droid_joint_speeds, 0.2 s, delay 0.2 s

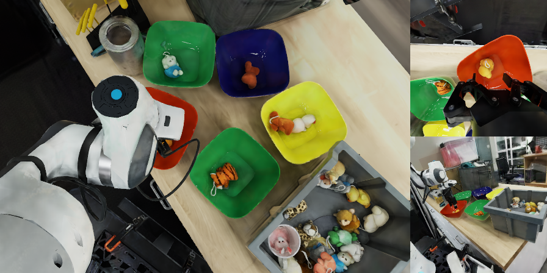R joints -2 8 21 -144 -9 153 45, 443 159 92, 1 0 -100, 32 95 0, 78. Camera 394 -31 863, 15 11 -98, 58 -82 0

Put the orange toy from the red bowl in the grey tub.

[0.09, 0.22, -0.13, 0.03, -0.21, 0.18, 0.16, 0.12]
